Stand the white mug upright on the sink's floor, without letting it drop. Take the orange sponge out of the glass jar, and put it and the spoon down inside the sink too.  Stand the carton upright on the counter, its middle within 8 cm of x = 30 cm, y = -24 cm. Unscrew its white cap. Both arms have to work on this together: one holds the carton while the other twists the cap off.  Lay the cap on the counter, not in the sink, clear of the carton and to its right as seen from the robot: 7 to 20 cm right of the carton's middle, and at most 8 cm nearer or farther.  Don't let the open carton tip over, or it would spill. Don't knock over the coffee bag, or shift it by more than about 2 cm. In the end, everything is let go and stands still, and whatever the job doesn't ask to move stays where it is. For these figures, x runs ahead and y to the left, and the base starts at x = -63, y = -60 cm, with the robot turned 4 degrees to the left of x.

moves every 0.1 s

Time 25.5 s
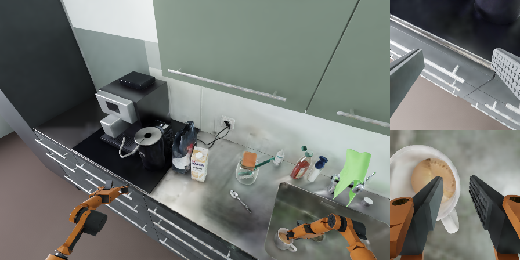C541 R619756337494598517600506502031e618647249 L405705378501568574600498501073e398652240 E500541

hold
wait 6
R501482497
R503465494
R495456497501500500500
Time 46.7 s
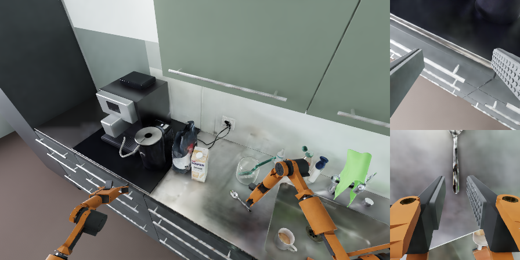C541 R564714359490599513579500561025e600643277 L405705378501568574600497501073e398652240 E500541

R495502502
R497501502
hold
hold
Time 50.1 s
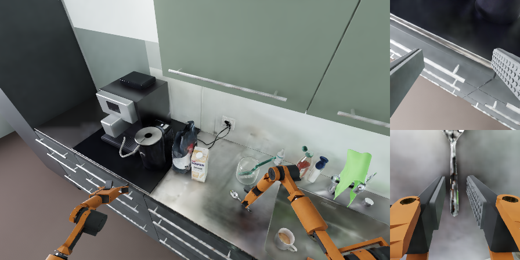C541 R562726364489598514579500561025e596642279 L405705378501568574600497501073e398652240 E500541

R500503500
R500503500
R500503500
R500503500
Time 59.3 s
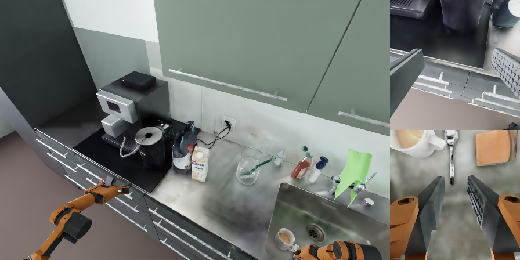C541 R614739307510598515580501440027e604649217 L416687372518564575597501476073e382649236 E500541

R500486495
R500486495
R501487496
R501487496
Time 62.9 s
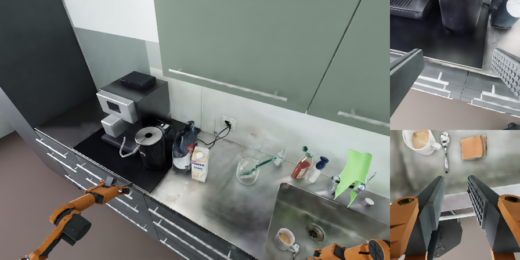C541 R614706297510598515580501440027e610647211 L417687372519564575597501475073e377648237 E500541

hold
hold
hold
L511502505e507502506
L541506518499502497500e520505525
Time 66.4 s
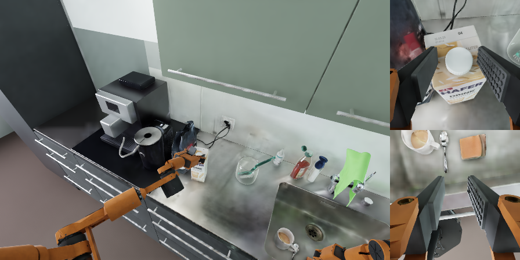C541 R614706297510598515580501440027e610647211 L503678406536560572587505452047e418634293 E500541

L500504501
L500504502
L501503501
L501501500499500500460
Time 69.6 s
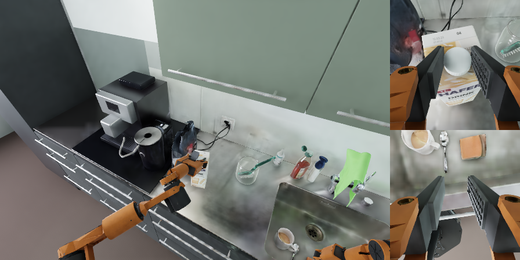C541 R614706297510598515580501440027e610647211 L505667390531560574590506458031e421640284 E500541

L503496487501497499490
L502497486501497500490
L502498486500497500490
L502498486500497500490
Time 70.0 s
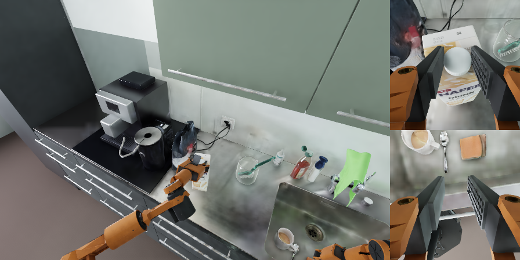C541 R614706297510598515580501440027e610647211 L506665384528559576592506462031e424642279 E500541

L502497486501497500490e512506483
L502497486501497499490e512506482
L502498487500497499490
L502501487500497500490
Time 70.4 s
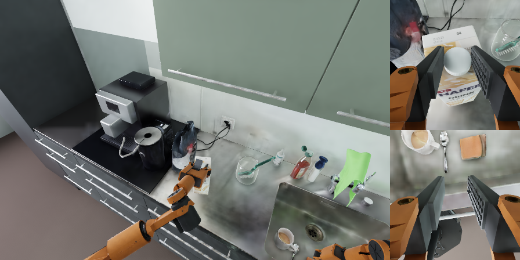C541 R614706297510598515580501440027e610647211 L507665378525558577594506466031e427644273 E500541

L503502487501497500490
L502503486501497500490
L502504486500497500490
L502504486500496500490
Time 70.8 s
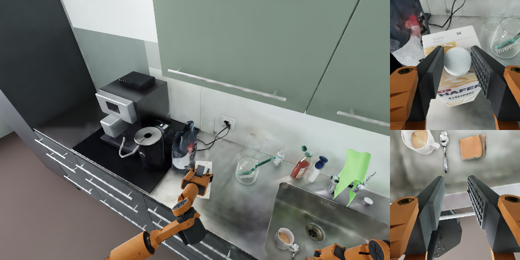C541 R614706297510598515580501440027e610647211 L508666373521558579595507470031e430646267 E500541

L503503486501496499490
L502503488
L501507490501498500490e508503483
L501510492501497500490e510502482
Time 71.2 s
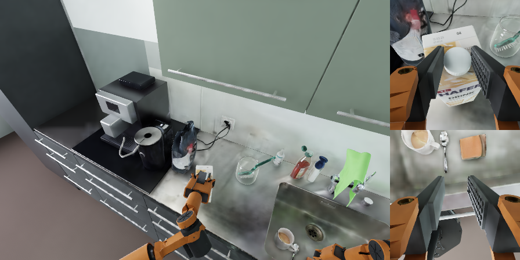C541 R614706297510598515580501440027e610647211 L509668368518556581596506474031e433647261 E500541

L503511492500497500490
L502509493500497500490
L501507494
L501507495501498500490
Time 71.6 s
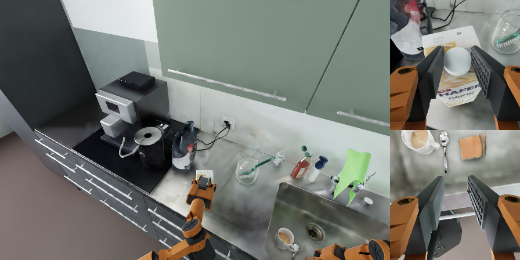C541 R614706297510598515580501440027e610647211 L509672365515556581597506478031e435647257 E500541

L501506496
L501506496
L501505496500498500490e506500490
L501504497e507500490
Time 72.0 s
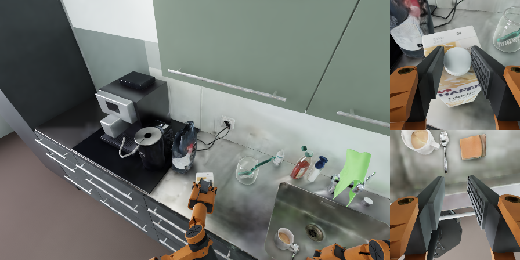C541 R614706297510598515580501440027e610647211 L510674364513556582598506480031e436647255 E500541

L501504498
L500505499
L500505500
L499504500
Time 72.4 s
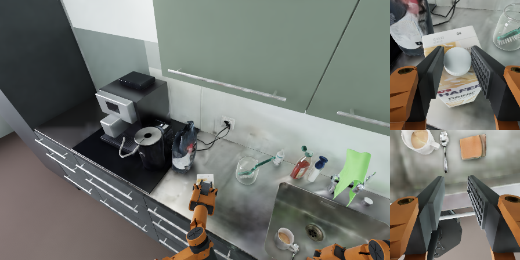C541 R614706297510598515580501440027e610647211 L510676363513556582598507480031e437647254 E500541

L499504500
L500504500
L500504500
L499504500
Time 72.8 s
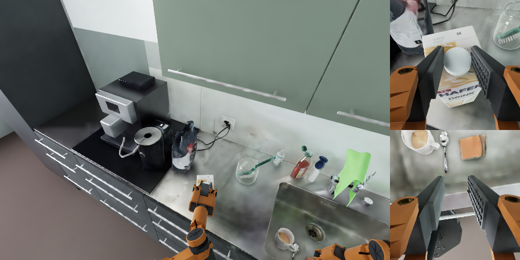C541 R614706297510598515580501440027e610647211 L510678363513555582598507480031e436648254 E500541

L499504500
L500505500
L500505500
L499504499
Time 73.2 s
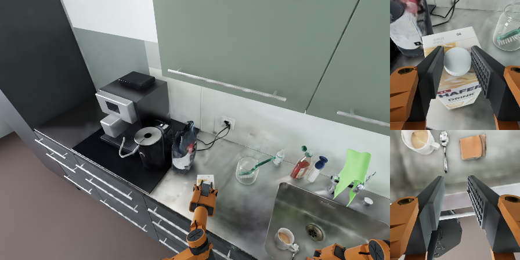C541 R614706297510598515580501440027e610647211 L511678364514554583598507479031e436648254 E500541

L499503499
L500502499
L500502499
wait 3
L500501500500500499540
L500500500500500500540
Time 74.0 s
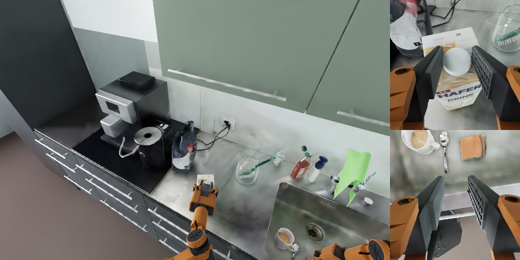C541 R614706297510598515580501440027e610647211 L511678364514554583598506480043e436648254 E500541

L500500500500500500538
L499500500500500500519
L499500500500500500505
hold
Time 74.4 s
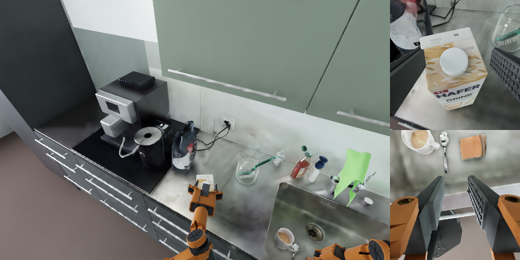C541 R614706297510598515580501440027e610647211 L511678364514554583598506480071e436648254 E500541

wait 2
L500485500
L500470500
L499480501499507500500
L499495501499515500500
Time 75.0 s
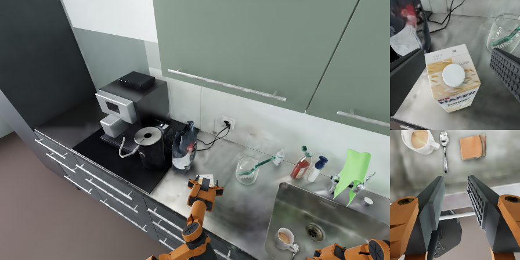C541 R614706297510598515580501440027e610647211 L512670364520555581596505472071e434648255 E500541

L497500501499518499500
L496502501499518499500
L496501502499518499500e464503512
L496501502499518500500e467500513
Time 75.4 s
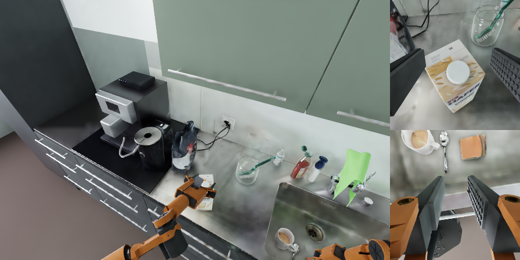C541 R614706297510598515580501440027e610647211 L511671364542556572584505447071e416649262 E500541

L497500501499517499500
L496500502499517500500
L496500502499518500500
L496499503499518500500e466487527
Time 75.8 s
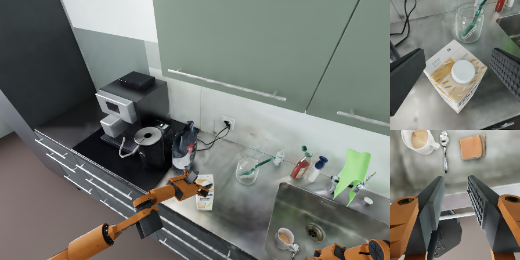C541 R614706297510598515580501440027e610647211 L509671365557557559571503429071e401646273 E500541

L495499503499517500500e471485525
L497499501498517499500
L495500502499517500500
L495499503499517500500e473471534
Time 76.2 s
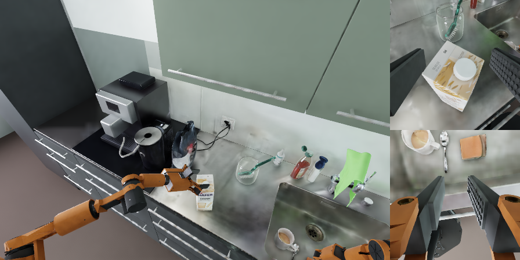C541 R614706297510598515580501440027e610647211 L508671365572558539545503411071e386635289 E500541

L495499503499517500500e480471531
L496499502498517499500
L496498503498517499500
L496498503498517499500e504478524
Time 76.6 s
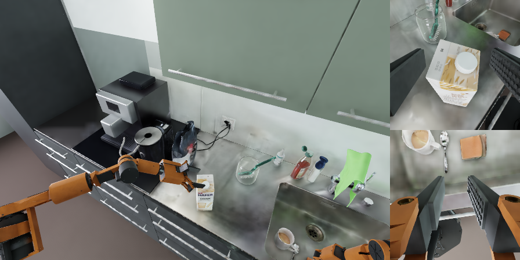C541 R614706297510598515580501440027e610647211 L506671366580558517520502402071e380621303 E500541

L496497503498517499500e518492514
L499497500496516499500
L500496501498509499500
L501497500
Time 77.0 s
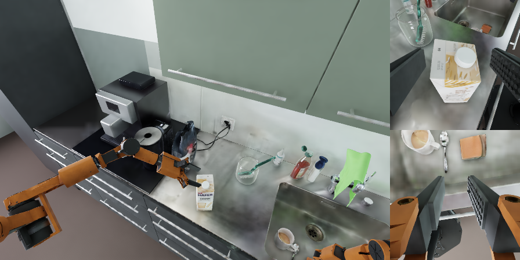C541 R614706297510598515580501440027e610647211 L505671366582558501501500400071e386617308 E500541

L500500500
hold
hold
L503502501
L505505502500499501500
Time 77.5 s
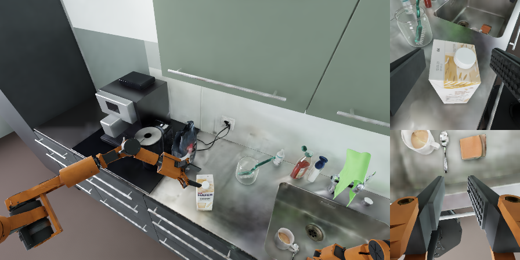C541 R614706297510598515580501440027e610647211 L506672366582558501502499400071e387618308 E500541

L505504502
L505505503e511508495
L506506503e513510494
L505504501
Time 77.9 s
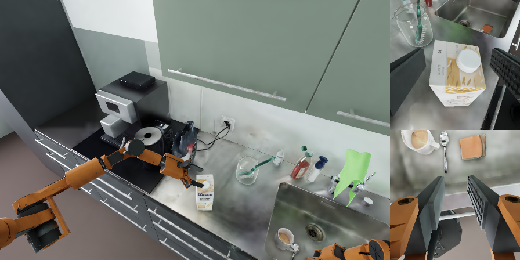C541 R614706297510598515580501440027e610647211 L508674367581558501502499400071e390620307 E500541

L502505501
L500508501
L500509500
L500509499
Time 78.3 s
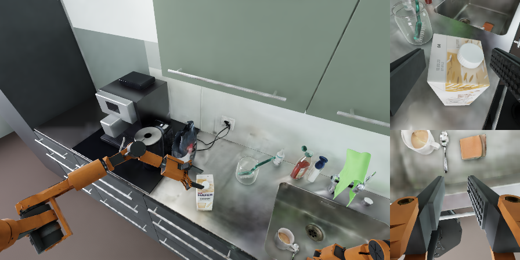C541 R614706297510598515580501440027e610647211 L508677367581559501502499400071e392621306 E500541

L500509498
L500508496e502508493
L500505497e502507493
L500506497
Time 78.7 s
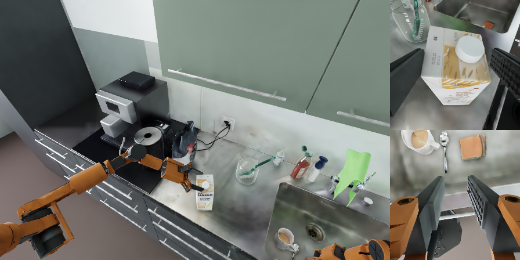C541 R614706297510598515580501440027e610647211 L508680366581558502502499400071e393623304 E500541

L500508497
L500506497
L500505499
L500507500
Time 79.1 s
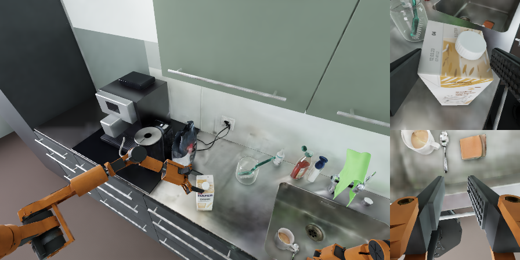C541 R614706297510598515580501440027e610647211 L508682365581558502502500400071e393624304 E500541

L500509500
L500510500
L500510501
L500509502
